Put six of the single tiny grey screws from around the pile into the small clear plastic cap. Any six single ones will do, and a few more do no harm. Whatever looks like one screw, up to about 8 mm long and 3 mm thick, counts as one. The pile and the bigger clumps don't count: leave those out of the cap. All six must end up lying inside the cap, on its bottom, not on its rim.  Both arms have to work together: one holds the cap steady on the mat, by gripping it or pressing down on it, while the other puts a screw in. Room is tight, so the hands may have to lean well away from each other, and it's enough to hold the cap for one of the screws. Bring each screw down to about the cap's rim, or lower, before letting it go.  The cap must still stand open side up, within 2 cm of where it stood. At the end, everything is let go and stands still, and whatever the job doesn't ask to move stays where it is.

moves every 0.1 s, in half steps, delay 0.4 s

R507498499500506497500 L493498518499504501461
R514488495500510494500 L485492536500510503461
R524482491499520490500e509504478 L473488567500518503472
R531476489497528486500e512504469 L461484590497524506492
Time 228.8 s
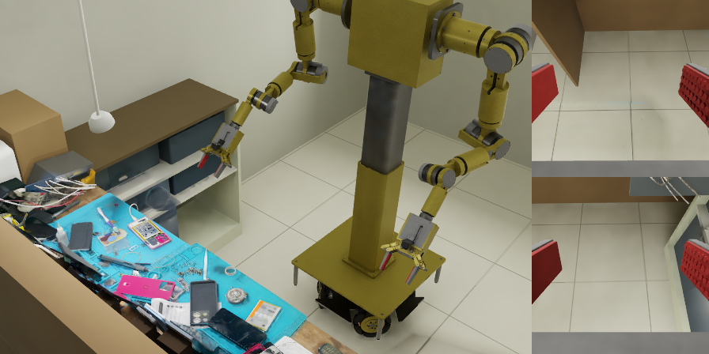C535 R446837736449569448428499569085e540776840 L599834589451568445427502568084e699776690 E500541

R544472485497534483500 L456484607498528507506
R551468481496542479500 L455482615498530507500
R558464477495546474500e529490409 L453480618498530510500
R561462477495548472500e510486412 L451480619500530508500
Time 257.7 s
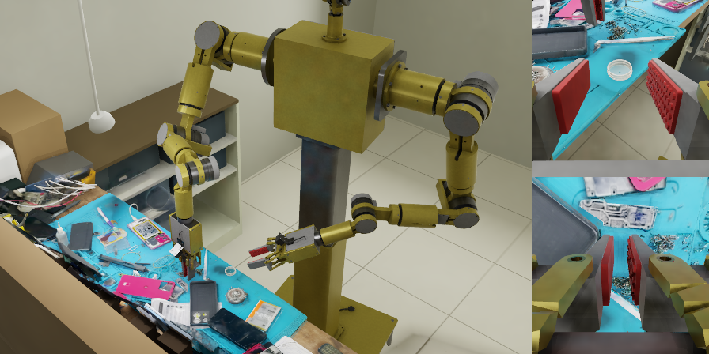C535 R446820579498600501428498570011e431743650 L492810587410542506506501600044e646777598 E500541

hold
R507500503500510500500 L487508501
R514500503500520500500 L473516503
R517502504500522500500 L463520502
R517500504500524500500 L459522502
R515500505500522500500 L466520502
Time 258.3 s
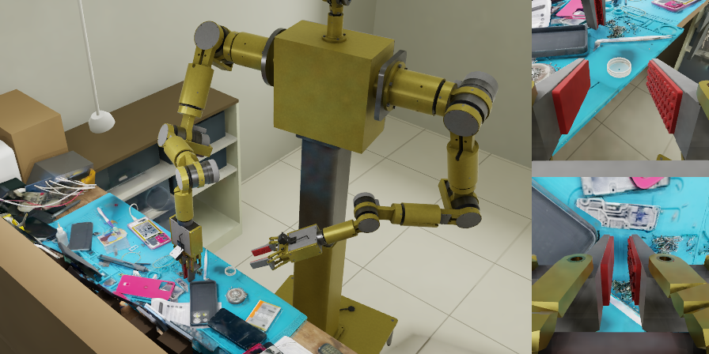C535 R447821579498600501429498571011e431743651 L493811587410543506506500600044e647777598 E500541

R515502505498520501500 L472518501
R508502502500510500500 L484508501
L496502500
hold
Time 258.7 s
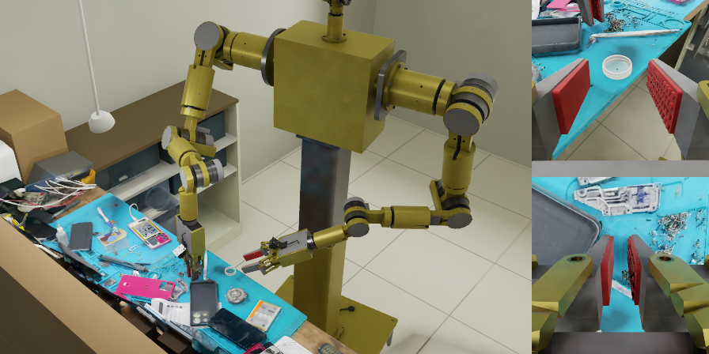C535 R450821580498600502444497583011e434745651 L485816588410543506506500600044e640777599 E500541

hold
hold
R499506498
R496514498
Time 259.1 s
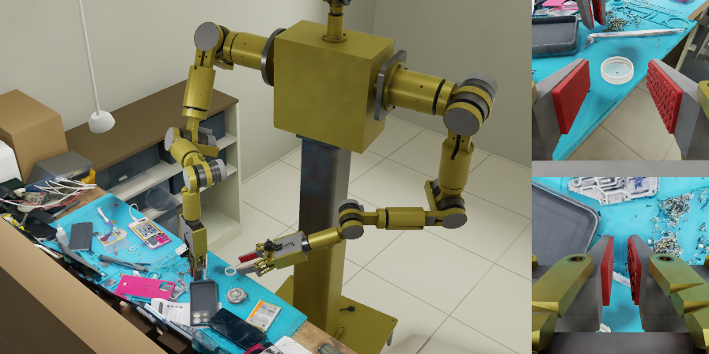C535 R451821581498600502448497586011e435746651 L483817588410543506506500600044e637777599 E500541

R499510498
R501502497
R501500497
hold
hold
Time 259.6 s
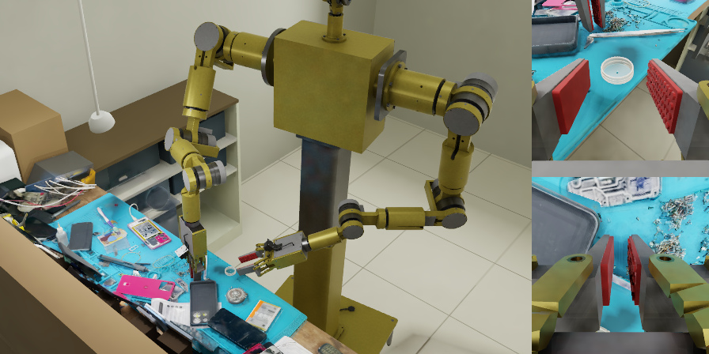C535 R451823581498600502448497586011e435746651 L483817588410543506506500600044e637777599 E500541

hold
R506502501
R512502504
R513500506
R511500507
R508502505
R503504501
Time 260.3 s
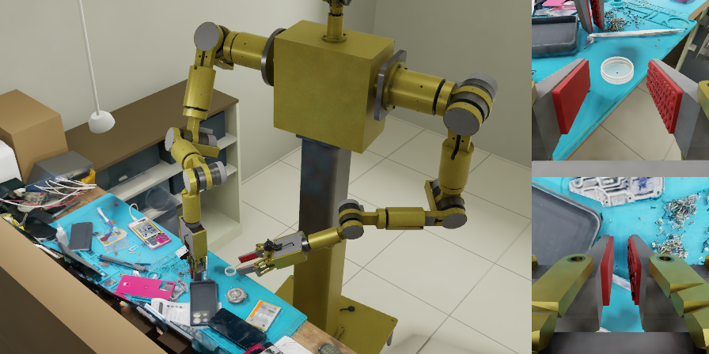C535 R452823580498600502448497586011e436747651 L483817588410543506506500600044e637777599 E500541

R500504500
hold
hold
hold
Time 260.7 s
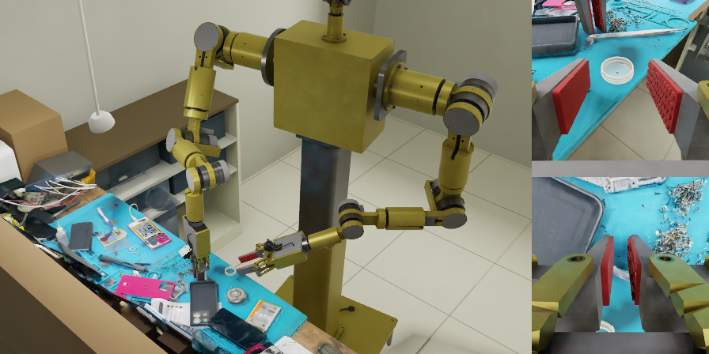C535 R454823581498600502448498586011e437747651 L483817588410543506506500600044e637777599 E500541

hold
hold
R500502500
R500504500
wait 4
R500500500500500500495
R500500500500500500495
hold
R500502500500500500506
R500502500500500500506
R500500500500500500506
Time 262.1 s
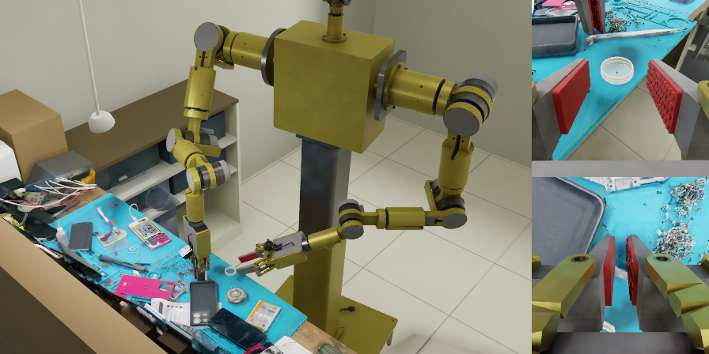C535 R454823581498600501448498586000e437747652 L483817588410543506507500600044e637777599 E500541

R501480502500500500506 L488504500
R504462502500500500506 L477508500
R518472505497500499506 L474510500
R531486511497500499505 L472510501
R521496508500500500505 L474510500
